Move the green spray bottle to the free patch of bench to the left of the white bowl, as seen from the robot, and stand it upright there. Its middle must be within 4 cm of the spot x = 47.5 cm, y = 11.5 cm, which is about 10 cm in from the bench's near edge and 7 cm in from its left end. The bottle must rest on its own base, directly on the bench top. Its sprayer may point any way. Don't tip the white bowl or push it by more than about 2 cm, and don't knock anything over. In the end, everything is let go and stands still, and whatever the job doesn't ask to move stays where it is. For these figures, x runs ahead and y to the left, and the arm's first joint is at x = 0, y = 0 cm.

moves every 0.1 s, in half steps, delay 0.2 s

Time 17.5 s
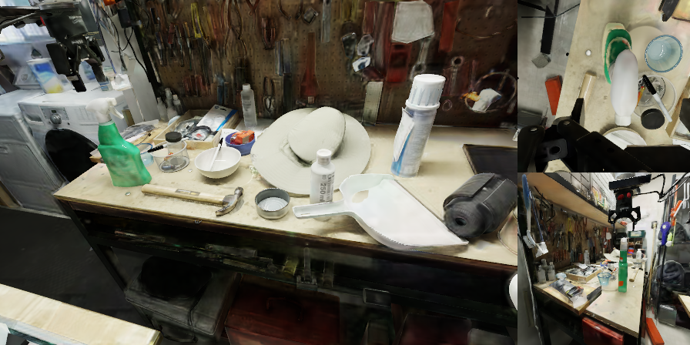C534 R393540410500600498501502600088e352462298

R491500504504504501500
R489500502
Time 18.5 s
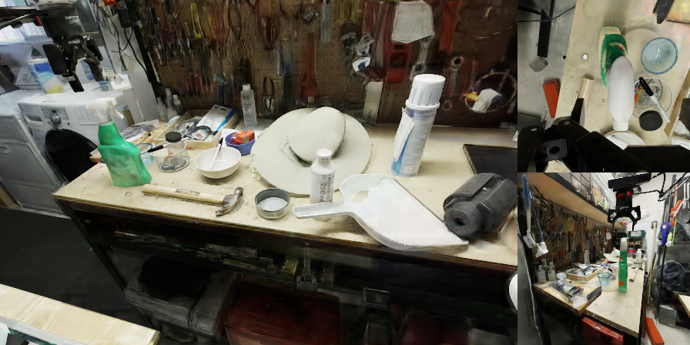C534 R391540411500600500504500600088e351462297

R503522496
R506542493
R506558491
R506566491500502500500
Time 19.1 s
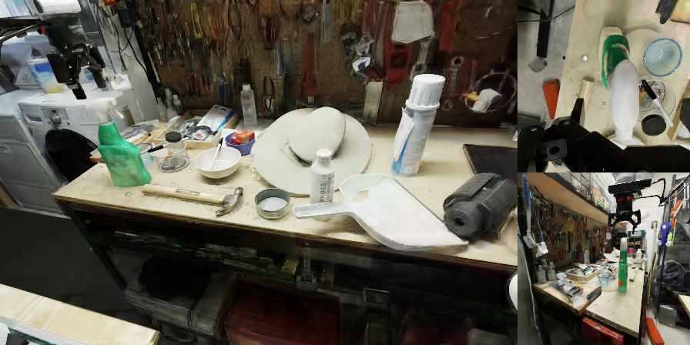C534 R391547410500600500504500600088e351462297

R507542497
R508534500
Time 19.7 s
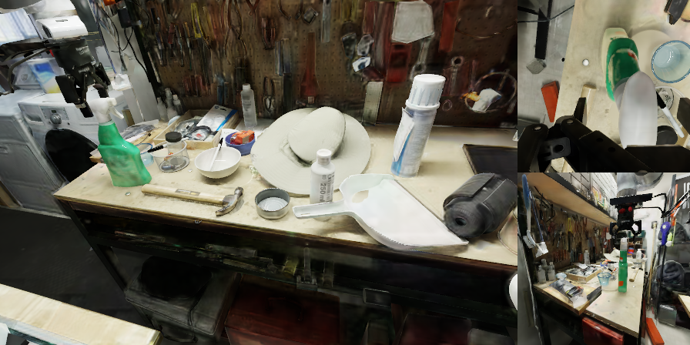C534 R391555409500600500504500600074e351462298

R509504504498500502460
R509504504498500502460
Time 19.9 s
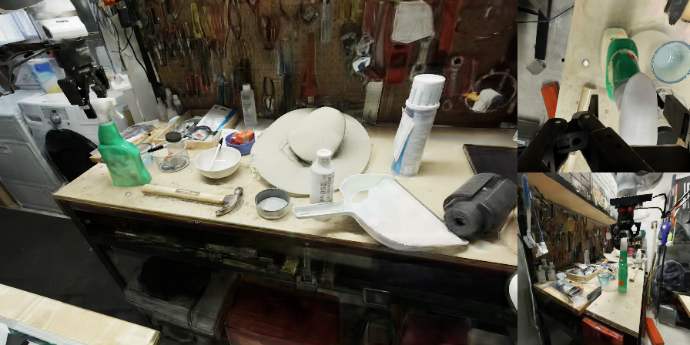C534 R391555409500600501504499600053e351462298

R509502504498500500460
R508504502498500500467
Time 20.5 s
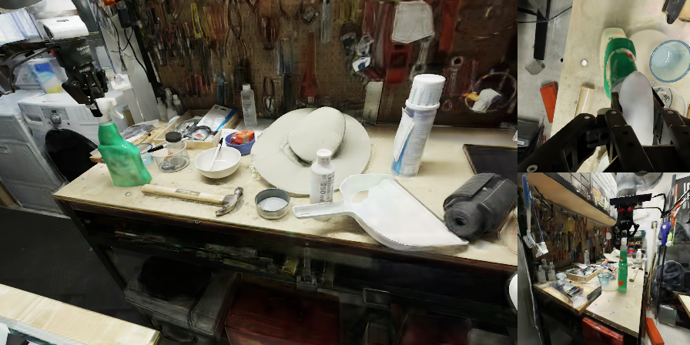C534 R392554410500600501505499600027e351462298

R504506499
R504506499
R502506498
R502498498
R502488498
R502474498
R502458498
R501442496
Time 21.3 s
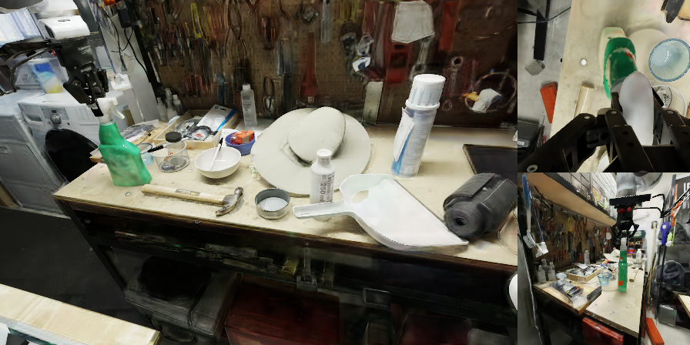C534 R392554410500600501505499600027e351462298

R498428498
R496432499
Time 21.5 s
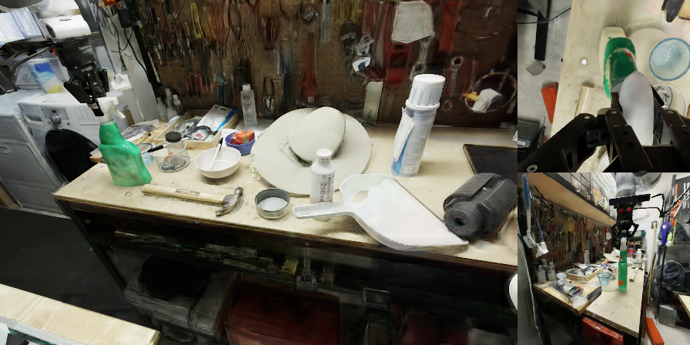C534 R392554410499600500506500600027e352462299

R496444499
R495456495
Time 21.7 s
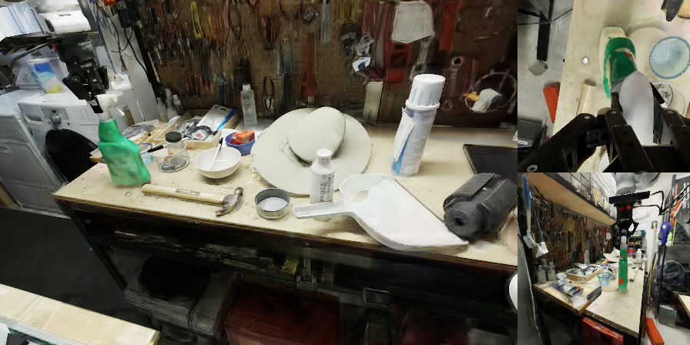C534 R393551410499600500506500600027e352462299

R495464493
R493466493
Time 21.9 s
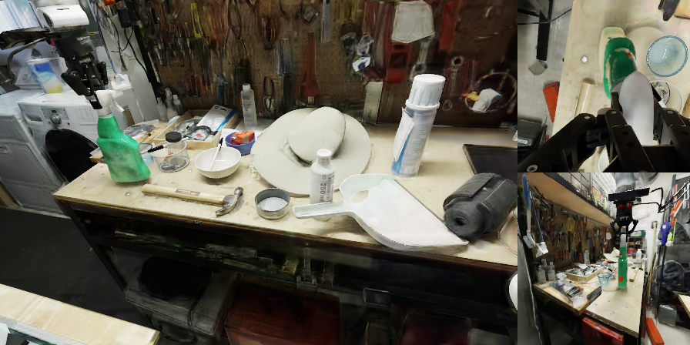C534 R393549410499600500506500600027e352462299

R493466494
R495468495
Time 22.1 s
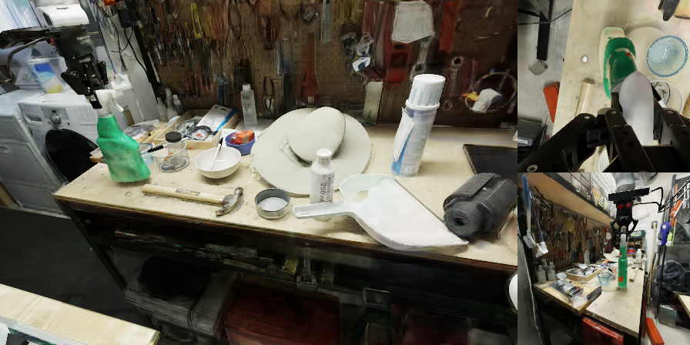C534 R393549410499600500506501600027e352462299

R495476495
R495486495
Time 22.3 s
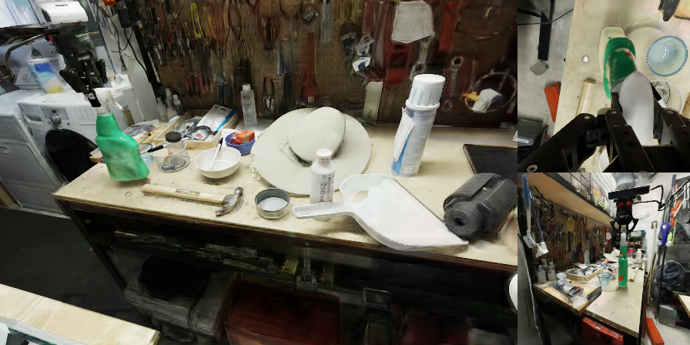C534 R393546410499600500505500600027e351462298

R496496497
R496502499
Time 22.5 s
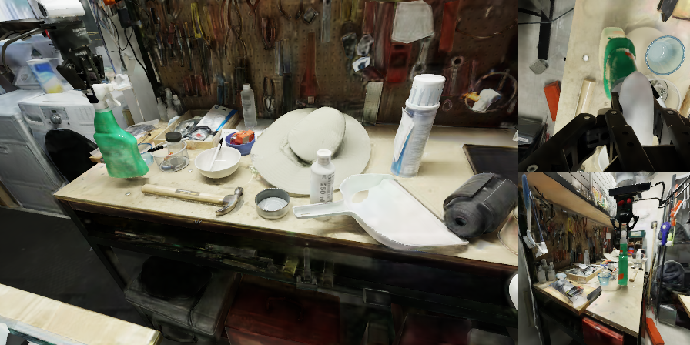C534 R392545410499600500505500600027e351462297

R498506502
R498506502
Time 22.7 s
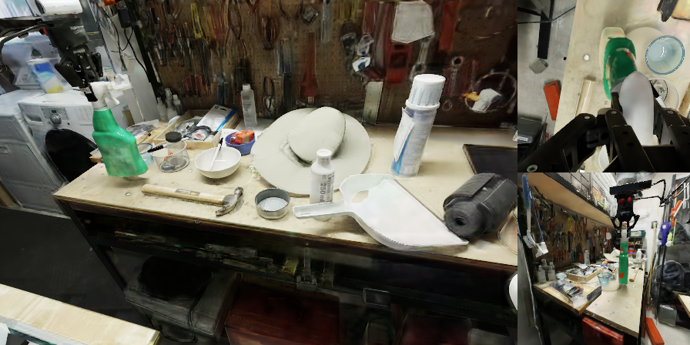C534 R392544409500600500505500600027e351462297

R498506502
R498506502
R498506502
R498504502
hold
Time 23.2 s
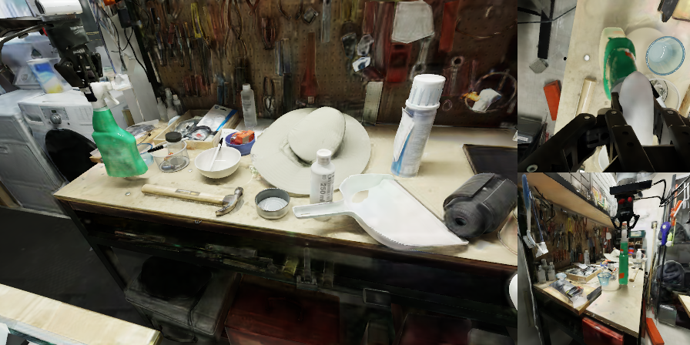C534 R392545409499600500505500600027e351462297

hold
hold
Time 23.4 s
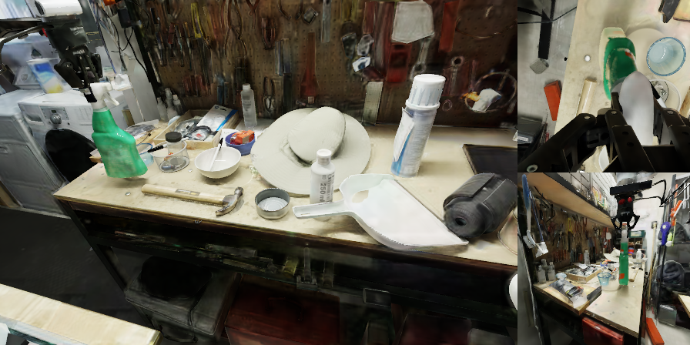C534 R392545409499600500504500600027e351462297

hold
R478500510
R454496517
R428496524
R413496527
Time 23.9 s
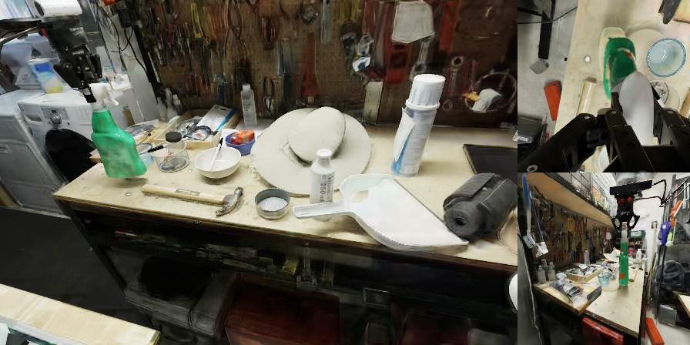C534 R390545410499600500503501600027e351462297

R419496526
R419496526
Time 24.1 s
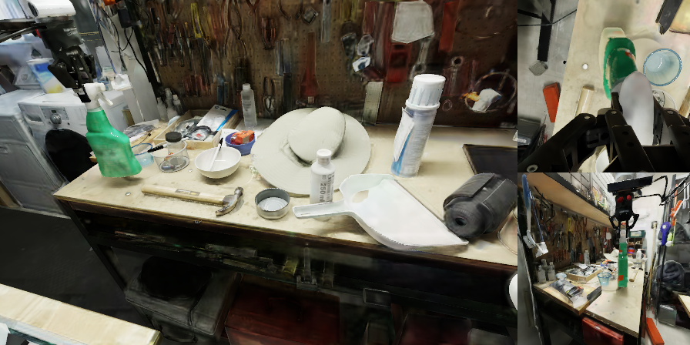C534 R383545412499600499503501600027e350462297

R421498527
R423498527
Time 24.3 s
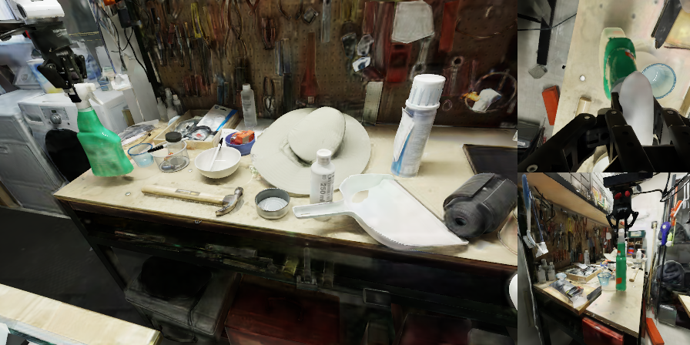C534 R376545413499600499502501600027e349462297

R425504530
R430510531
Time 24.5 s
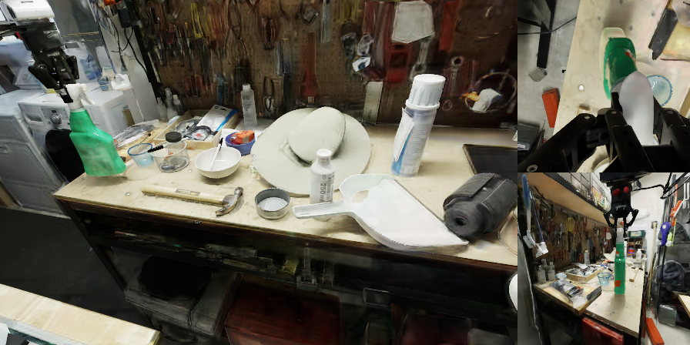C534 R370545415500600499502501600027e349462297

R440514533
R463510529
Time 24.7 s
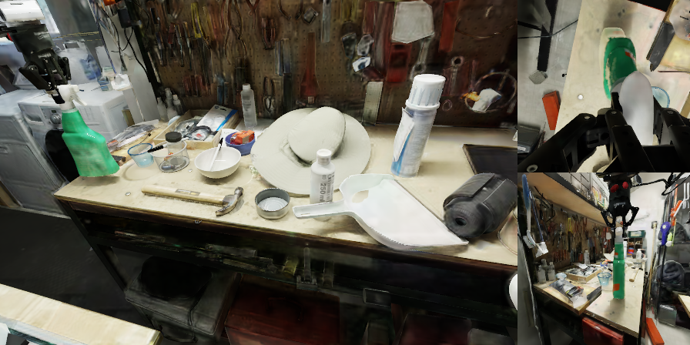C534 R364546416500600499502501600027e348462298

R479516524
R489520522
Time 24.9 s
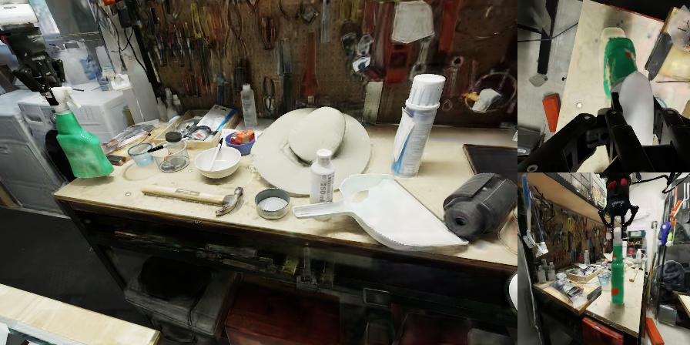C534 R360548417500600499502501600027e348462299

R492522519
R491524516
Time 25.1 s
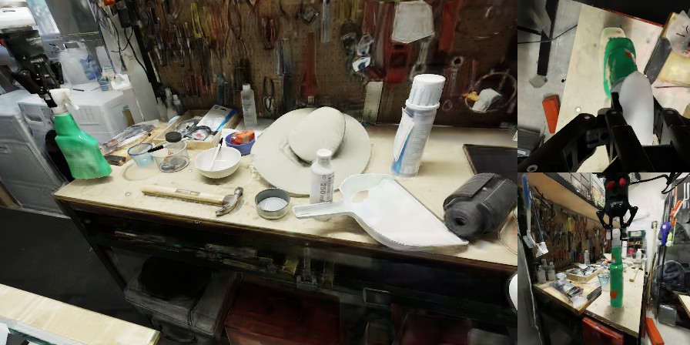C534 R359549417500600498503502600027e349462300

R491522513
R494520511
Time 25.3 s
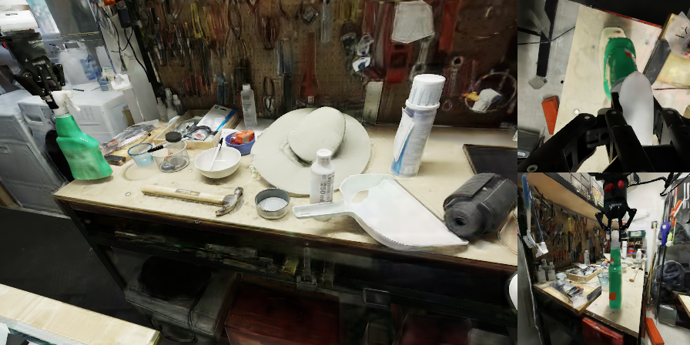C534 R358551418499600498503502600027e349462301

R496518507
R498518508
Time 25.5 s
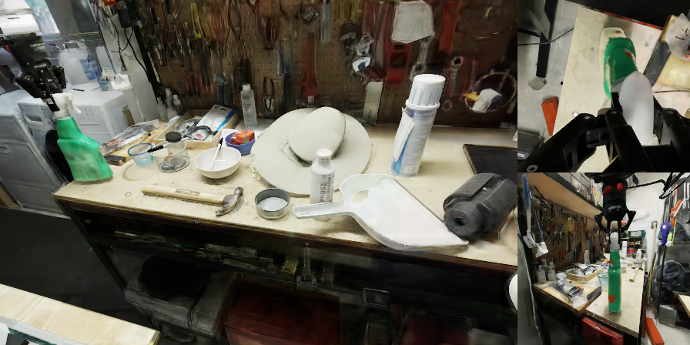C534 R358552419499600498503502600027e349462302

R499520506
R499514506
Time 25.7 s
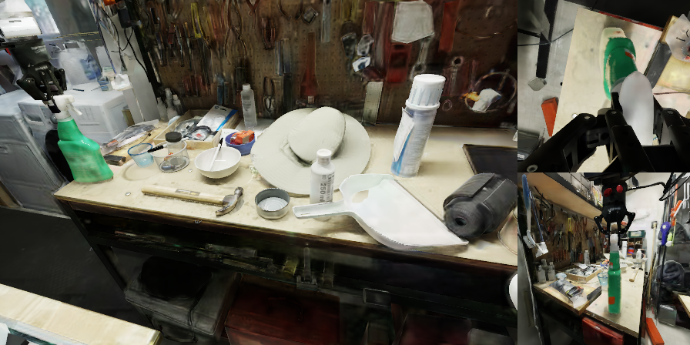C534 R358553419499600498503502600027e349462302

R499510506
R499510506
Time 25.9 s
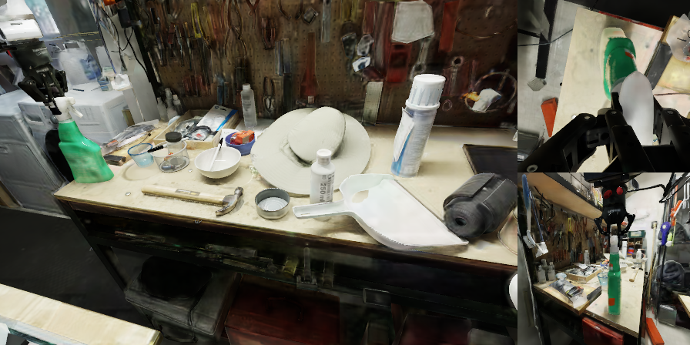C534 R357554419499600498503502600027e349462302

R499510506
R499510506
R501508506
R501508506
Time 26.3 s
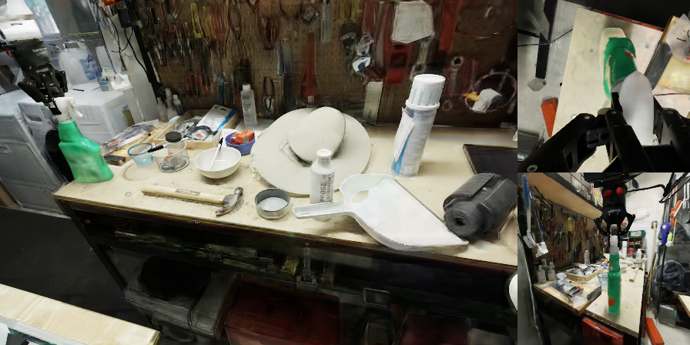C534 R357554419499600498503502600027e349462302

R501508504
R502508502
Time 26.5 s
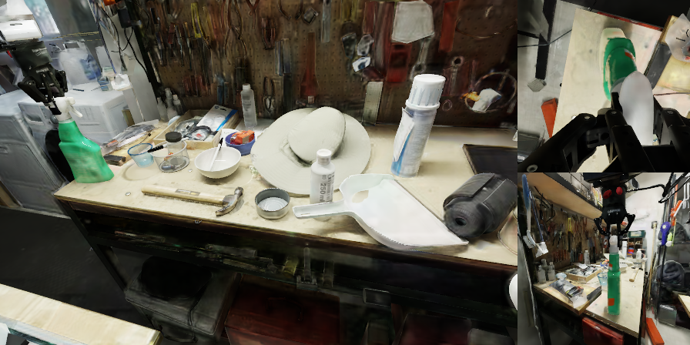C534 R357554419499600499504501600027e349462302

R502508500
R502508500
